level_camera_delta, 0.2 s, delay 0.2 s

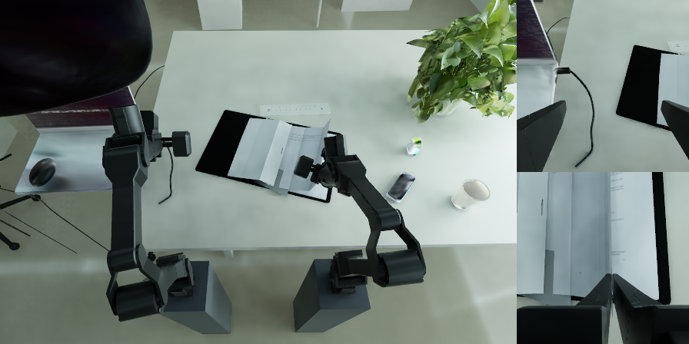R 182 787 499, -13 86 50, 92 29 -27, 0. L -272 600 506, -2 64 77, 100 1 2, 86. Camera 876, -1 83 55, 100 1 0

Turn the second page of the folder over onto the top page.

R486478503499500497500 L500500500
